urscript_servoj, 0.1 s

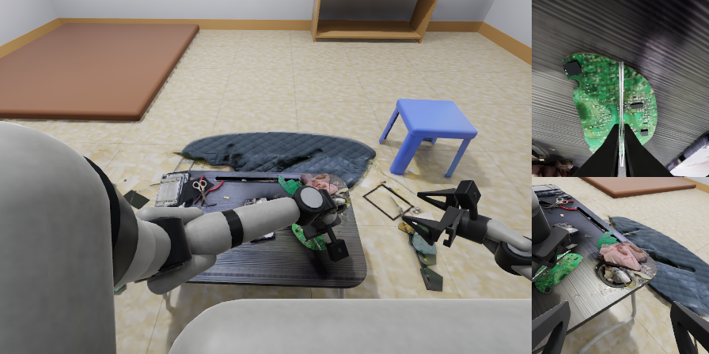R joints -2 86 -40 -101 46 -43 -23, 442 -291 165, 67 69 -28, 74 -66 15, 79. L joints -27 9 -65 -83 -76 0 -79, 465 -62 27, 21 12 -97, -43 90 2, 4. Torso joints 200. Base. Camera 61 59 656, 70 0 -71, 0 -100 0
servoj([-0.0351, 1.5017, -0.6906, -1.7552, 0.8019, -0.7424, -0.4067]) # right
rq_move(31) # right
servoj([-0.4731, 0.1653, -1.1309, -1.4427, -1.3242, -0.0051, -1.3714]) # left
rq_move(244) # left
set_torso([0.200])
set_base([0.000, 0.000, 0.0000])

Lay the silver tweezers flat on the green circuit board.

rq_move(27) # right
servoj([-0.4731, 0.1608, -1.1309, -1.4382, -1.3298, -0.0026, -1.3649]) # left
rq_move(255) # left
set_base([0.000, 0.000, 0.0007])
